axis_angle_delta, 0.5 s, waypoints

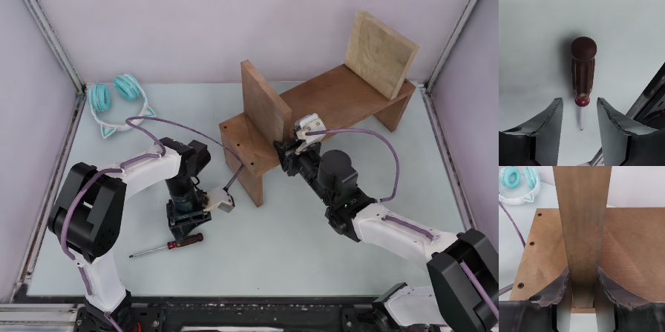R 355 -69 228, 85 53 -2, 53 -85 1, 19. L 212 179 43, -30 -11 -95, -92 -23 32, 35. Camera -174 -18 949, 54 2 -84, 1 -100 -2

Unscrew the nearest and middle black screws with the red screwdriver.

right position: -0.1 0.0 0.0; rotation: -0.63 0.18 -0.76 0.2; gripper: 0.0
left position: -0.8 -0.1 -1.5; rotation: -0.78 0.59 -0.20 2.6; gripper: 3.4
